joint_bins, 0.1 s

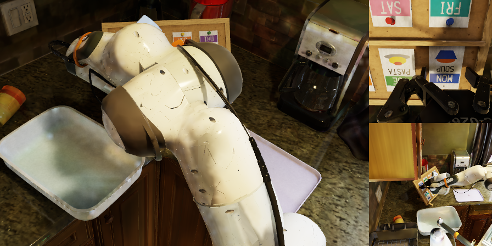R joints 52 34 -26 -101 58 189 -36, 762 283 184, 81 15 -57, -19 98 -1, 75. Camera -255 192 837, 73 -8 -68, -4 -100 8

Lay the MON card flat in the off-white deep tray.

128 128 127 128 128 127 128 230
